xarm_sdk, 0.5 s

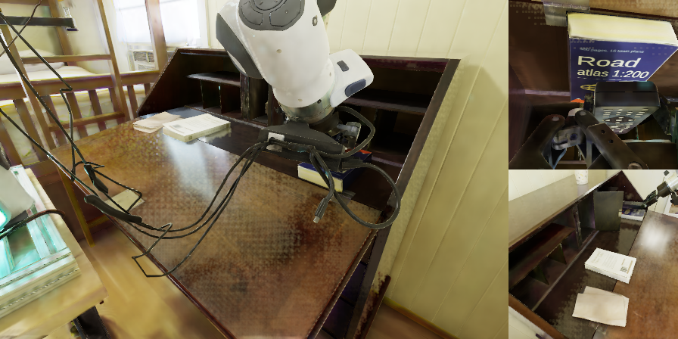R 538 -446 77, 71 9 -70, -15 99 -2, 56. Camera 67 -669 284, 65 60 -47, 68 -73 0
arm.set_servo_cartesian([538.1, -446.4, 77.0, -178.3, 45.6, -170.3])
arm.set_gripper_position(567)

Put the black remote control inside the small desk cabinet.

arm.set_servo_cartesian([533.5, -439.8, 88.1, -180.0, 46.3, -171.2])
arm.set_gripper_position(156)
